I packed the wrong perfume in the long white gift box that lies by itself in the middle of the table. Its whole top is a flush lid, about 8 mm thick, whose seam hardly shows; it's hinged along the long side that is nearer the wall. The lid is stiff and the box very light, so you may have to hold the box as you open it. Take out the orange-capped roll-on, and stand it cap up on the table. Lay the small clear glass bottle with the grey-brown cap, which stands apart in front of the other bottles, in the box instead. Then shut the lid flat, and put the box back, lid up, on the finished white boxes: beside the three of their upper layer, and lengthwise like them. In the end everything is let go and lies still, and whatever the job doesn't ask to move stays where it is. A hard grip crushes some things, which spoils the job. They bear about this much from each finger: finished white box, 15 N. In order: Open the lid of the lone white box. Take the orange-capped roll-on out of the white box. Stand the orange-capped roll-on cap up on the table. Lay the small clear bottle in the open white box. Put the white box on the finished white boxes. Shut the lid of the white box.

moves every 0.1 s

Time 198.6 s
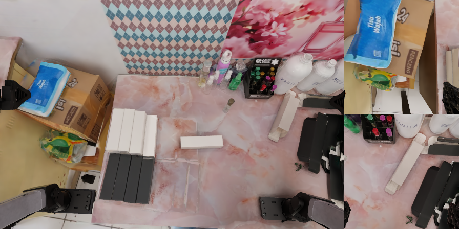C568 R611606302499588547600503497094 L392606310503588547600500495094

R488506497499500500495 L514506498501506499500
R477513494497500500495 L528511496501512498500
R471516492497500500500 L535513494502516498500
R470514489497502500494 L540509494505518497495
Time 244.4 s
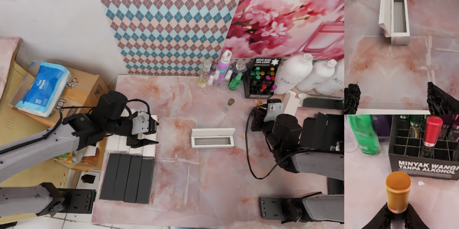C568 R583671327492546588600503507016 L485653295580560499500499400065

R503479517521499498500
R502484513516499498500
R502487510513500498500
R502490508509500498500
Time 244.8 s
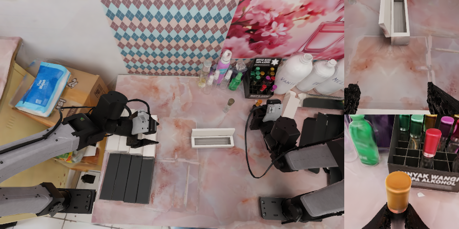C568 R583671329491537592600502508016 L485653295580560499500499400065

R503491506507500498500
R503494505506500498500
R503497504505500498500
R503499504505501498500
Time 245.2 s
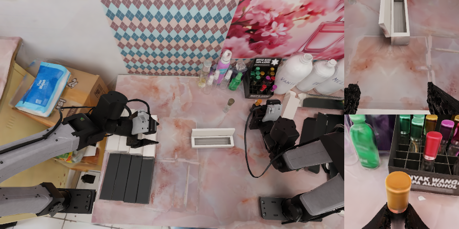C568 R583671330491534594600502509016 L485653295580560499500499400065

R504502503503501498500
R504502502502501497500
R504502501501501497500
R505502500500501497500
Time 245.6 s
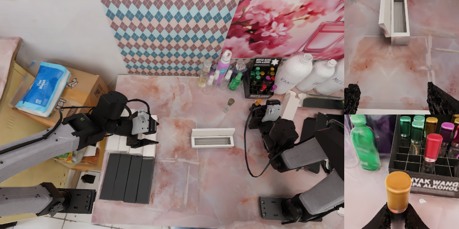C568 R582671330491532594600502509016 L485653295580560499500499400065

R505502500500501497500
R505502500500501497500
R505502500500501497500
R504502500500501497500
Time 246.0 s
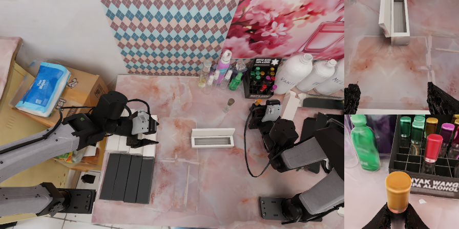C568 R582671330491531595600501509016 L485653295580560499500499400065

R504502500
R503502500
R503502500
R502502499
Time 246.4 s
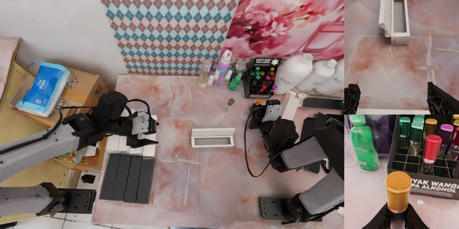C568 R583671331491531595600500509016 L485653295580560499500499400065

R501502499
R501502499
R501502499
R501502499
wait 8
R500501500499500500526
R500502500499500500526
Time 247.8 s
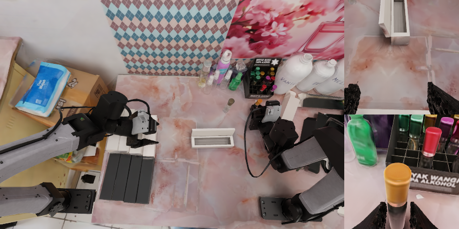C568 R584674329492535593600499509033 L485653295580560499500499400065

R499496502501500501515
R497483508507500502500
R497479510509500502500
R496479510508499502500
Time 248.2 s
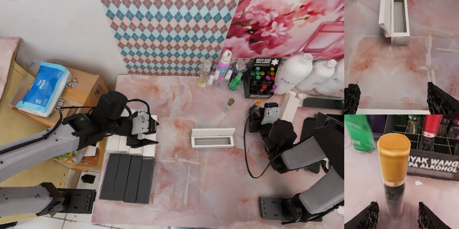C568 R584677328493539592600498508040 L485653295580560499500499400065

R497473499508499502505
R498468488507499502505
R497457478506499502510
R495455471502499501508
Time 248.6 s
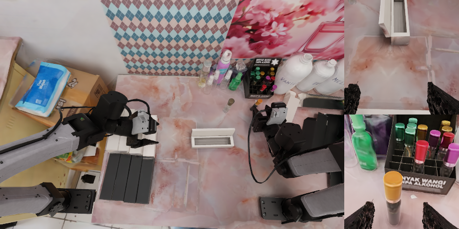C568 R585664325493529595600500508050 L485653295580560499500499400065

R491466473497495499508
R488484475492490497500
R487514479484484495500
R483529483481478493500
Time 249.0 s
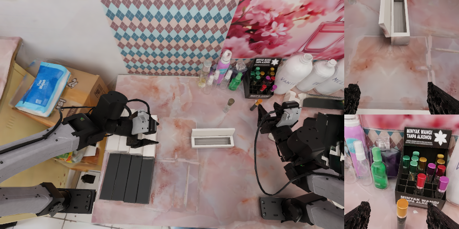C568 R583652320486526595599499514056 L485653295580560499500499400065

R479527487483473493500
R476516490487471495500
R472504492491468497500
R470499492493467497500
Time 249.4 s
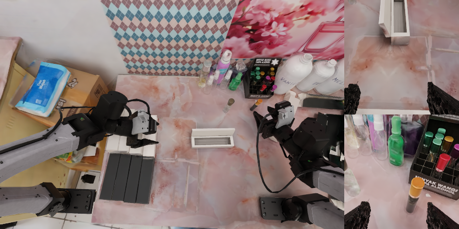C568 R580658318469541586594497535056 L485653295580560499500499400065

R470499490493467498500
R470500488493467498500
R472503487492467498500
R473507485491467498500
